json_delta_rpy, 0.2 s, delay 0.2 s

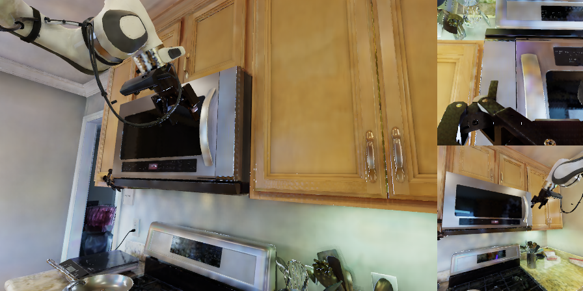R 552 -41 704, 70 -13 -71, 19 98 0, 87. Camera 0 -425 524, 89 43 17, 43 -90 4

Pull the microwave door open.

{"arm": {"position": {"x": 15.5, "y": -0.3, "z": 3.3}}}
